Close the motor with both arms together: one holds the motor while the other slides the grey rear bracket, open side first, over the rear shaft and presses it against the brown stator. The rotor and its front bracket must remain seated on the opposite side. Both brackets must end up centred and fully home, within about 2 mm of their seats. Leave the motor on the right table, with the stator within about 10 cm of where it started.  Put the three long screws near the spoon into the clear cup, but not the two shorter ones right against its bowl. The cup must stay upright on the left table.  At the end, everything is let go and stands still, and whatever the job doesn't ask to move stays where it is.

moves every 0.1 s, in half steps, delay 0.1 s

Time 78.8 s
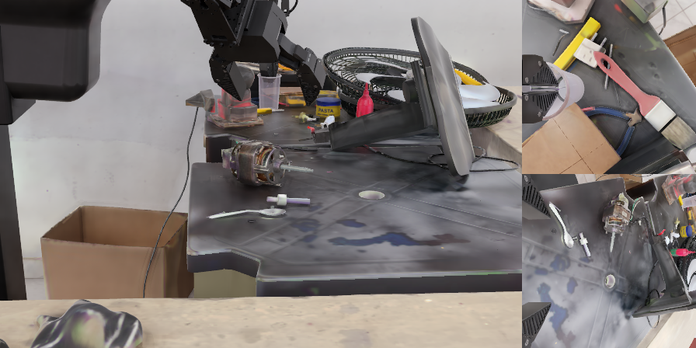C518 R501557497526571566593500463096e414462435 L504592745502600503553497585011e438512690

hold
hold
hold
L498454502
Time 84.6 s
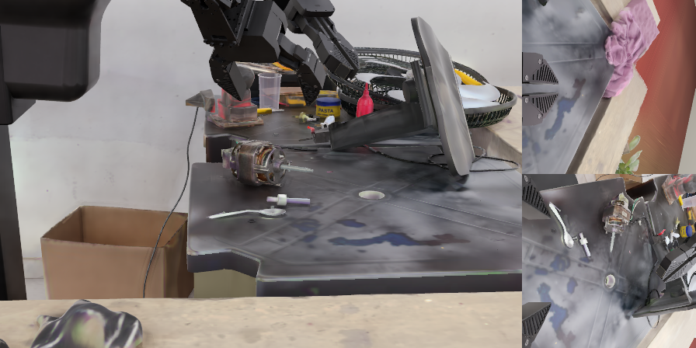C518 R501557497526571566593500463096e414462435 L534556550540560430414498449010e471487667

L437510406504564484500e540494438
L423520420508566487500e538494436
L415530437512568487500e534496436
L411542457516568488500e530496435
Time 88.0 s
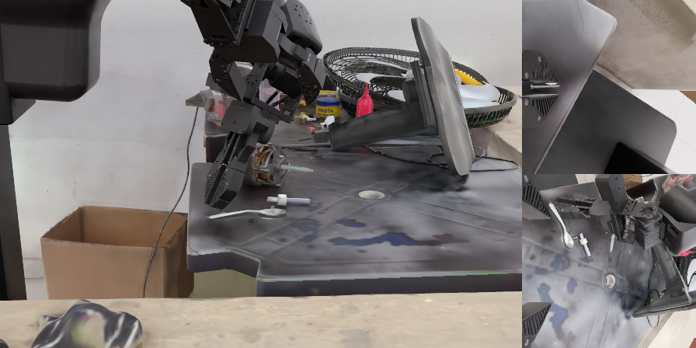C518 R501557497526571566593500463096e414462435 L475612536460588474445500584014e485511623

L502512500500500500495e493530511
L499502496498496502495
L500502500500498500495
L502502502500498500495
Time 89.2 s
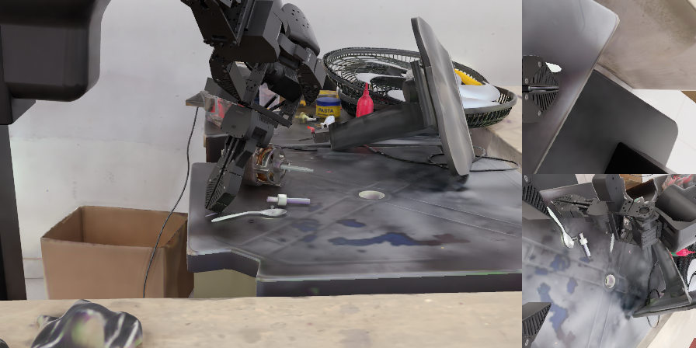C518 R501557497526571566593500463096e414462435 L475609537461588474444500583004e485512625

L500406496e506464529
L500398496e505464529
L499392494
L501390494
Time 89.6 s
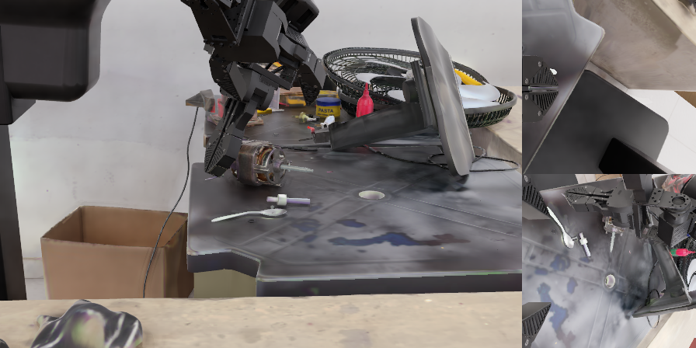C518 R501557497526571566593500463096e414462435 L475590537461588474444500583004e486504630

L502392496
L500434498
L502474498
L498496502
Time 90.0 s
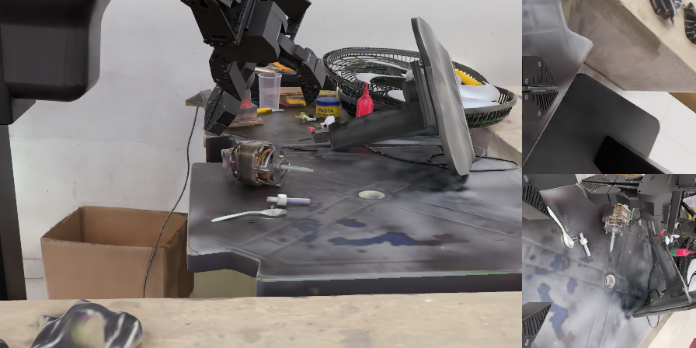C518 R501557497526571566593500463096e414462435 L476577536461588473444501583004e486496633

hold
hold
L498496500
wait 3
L519502510502496498500e499498506
L575512542509480495500e497492526
L655522596517454490500e489484553
L720526664526432485500e480476582
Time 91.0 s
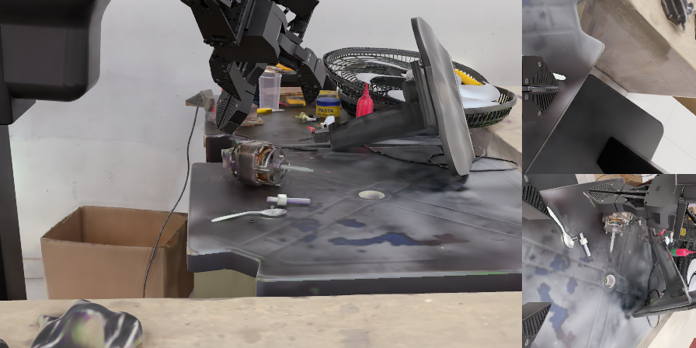C518 R501557497526571566593500463096e414462435 L490579545468591474433498574004e485494639

L749518734532414484500e468472599
L654508660520444488500e478482562
L644494705520436488500e467480571
L661482814526410489500e448476596
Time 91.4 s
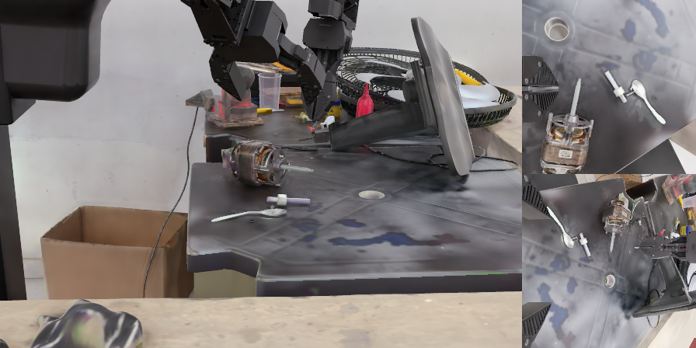C518 R501557497526571566593500463096e414462435 L526581582487597479407495535004e479490655

L625484757521428491500e456484575
L573476771519428494500e451488569
L536462857519404494500e427486588
L524470795515420494500e437490573
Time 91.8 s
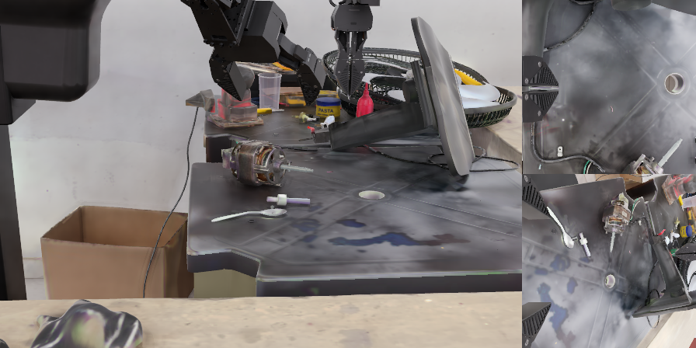C518 R501557497526571566593500463096e414462435 L548575650503600492404500471004e469487670

L467474766510428497500e438498559
L415470810510410499500e421502565
L424482759508426499500e433504552
L397492699504438502500e443508539
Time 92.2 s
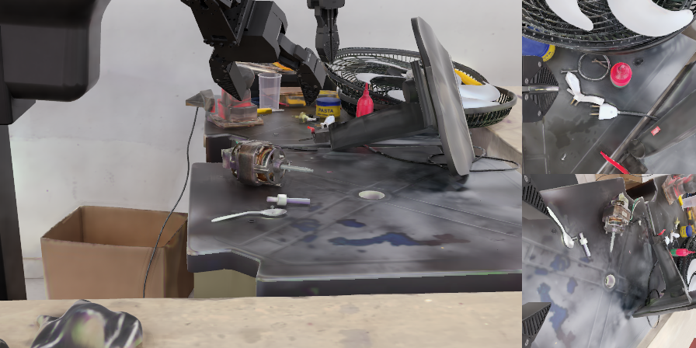C518 R501557497526571566593500463096e414462435 L535571706506600501433504426004e453487684

L362492703502428502500e433510540
L385500667504442502500e443510533
L397506612500458502500e457510521
L404502593498460500500e459510519
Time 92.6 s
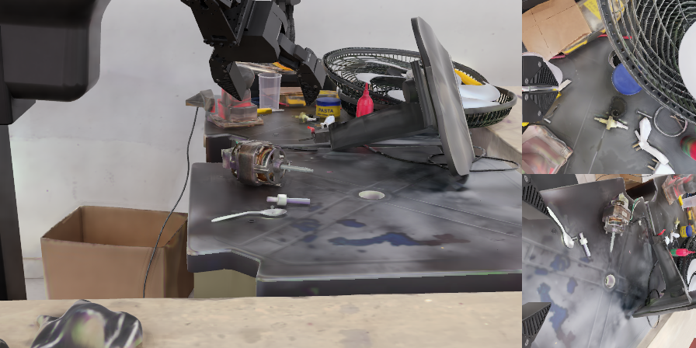C518 R501557497526571566593500463096e414462435 L515570734504600502463504407004e443489690

L398510590500462502500e460512517
L462504532500486502500e487504506
L500496504
L502500502
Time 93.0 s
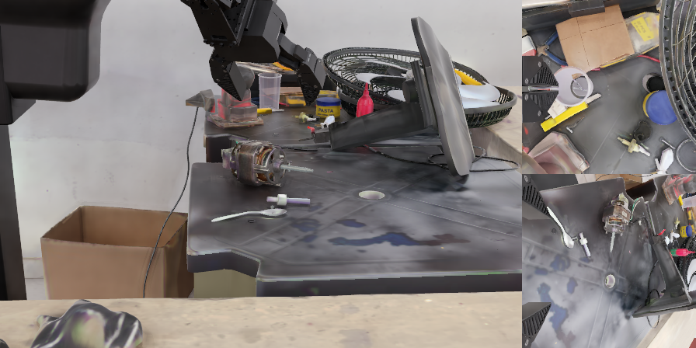C518 R501557497526571566593500463096e414462435 L502571745503600502480503402004e438490692

hold
hold
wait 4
L506522501
L512544501
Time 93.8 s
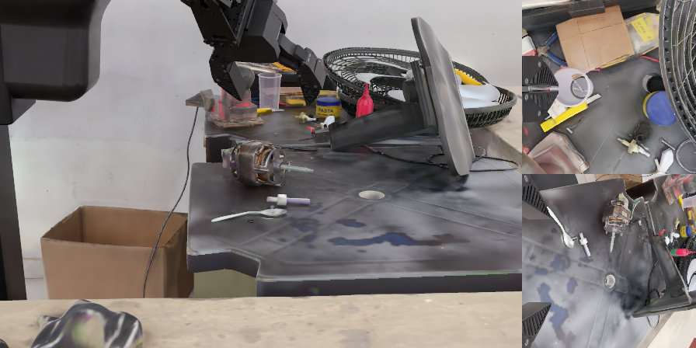C518 R501557497526571566593500463096e414462435 L503572745503600503480503402004e440491692

L508556501
L505558505
L501554504
L498550504
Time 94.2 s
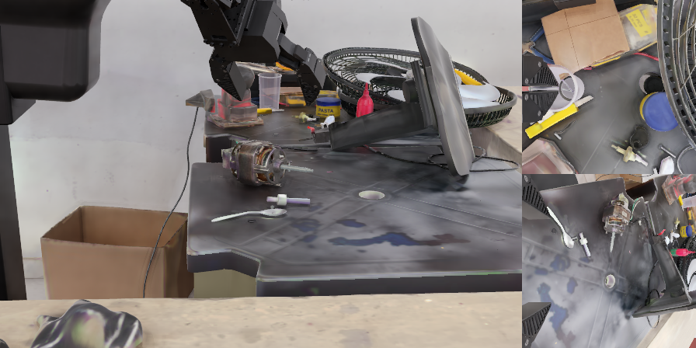C518 R501557497526571566593500463096e414462435 L505583745503600503479503402004e446495689

L496550503
L498550502
L496530501502500502514
L496510501502500500506
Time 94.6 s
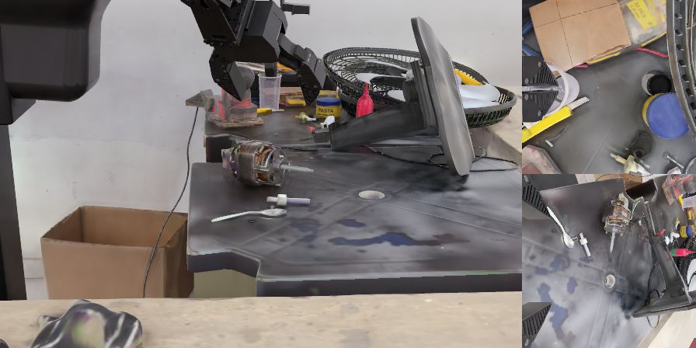C518 R501557497526571566593500463096e414462435 L505592746502600503479503402006e449500687

hold
L496498501
hold
hold
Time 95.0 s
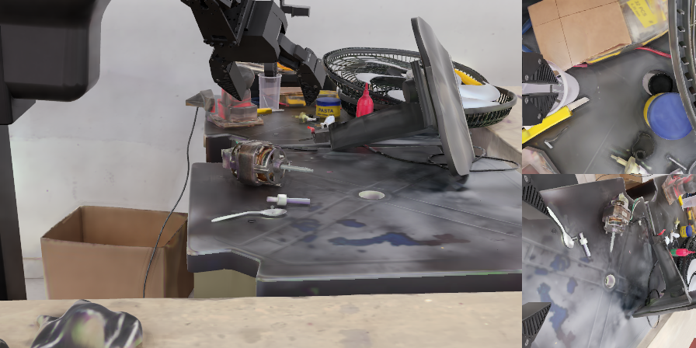C518 R501557497526571566593500463096e414462435 L505592746503600503479504402010e447499688

L496454500
L496406498
L507382495498500498520
L509382491498502498520
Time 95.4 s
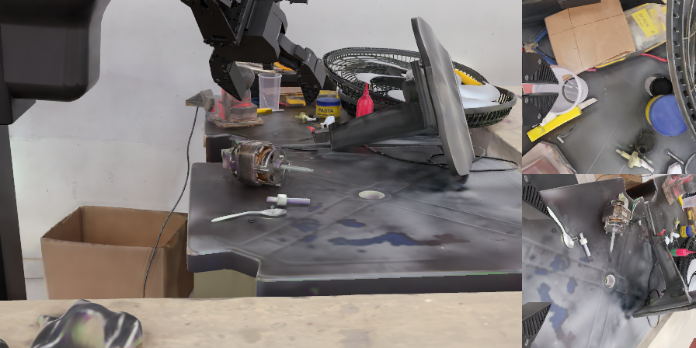C518 R501557497526571566593500463096e414462435 L503577746501600503480504402014e444494690

L505430495498500498516
L504478499498500498507
hold
hold
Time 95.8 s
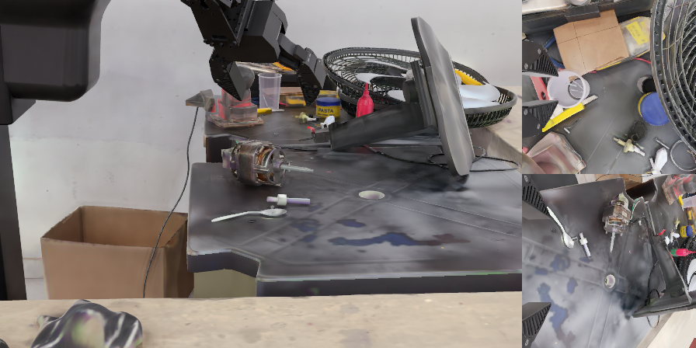C518 R501557497526571566593500463096e414462435 L504568746502600503480503402030e442489691

hold
hold
hold
hold
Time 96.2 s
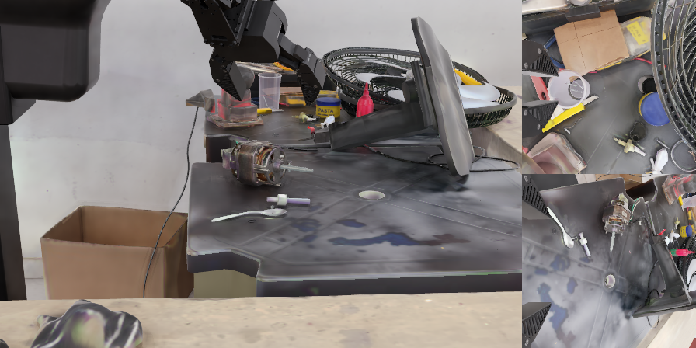C518 R501557497526571566593500463096e414462435 L504568745502600503479503402030e442489691

hold
hold
hold
hold
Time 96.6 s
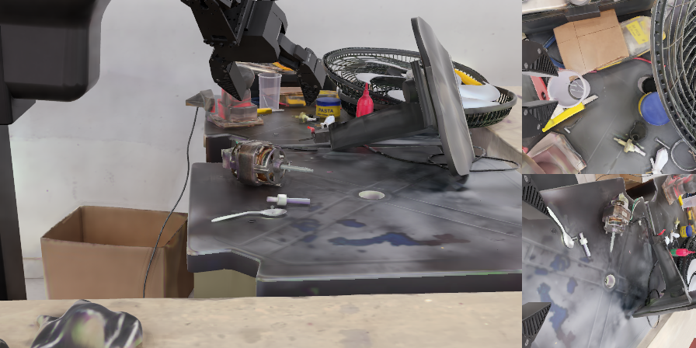C518 R501557497526571566593500463096e414462435 L504568745502600503479503402030e442489691

hold
hold
hold
hold
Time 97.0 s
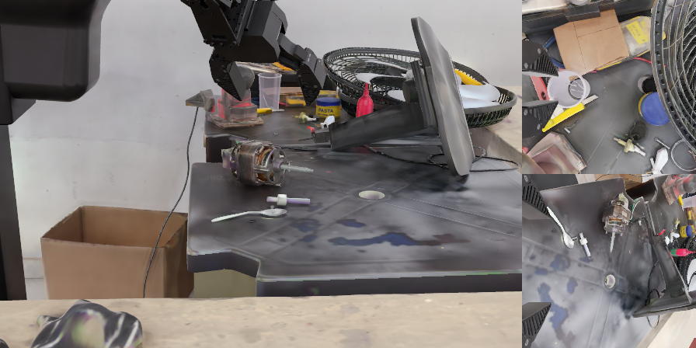C518 R501557497526571566593500463096e414462435 L504568745502600503479503402030e442489691

done
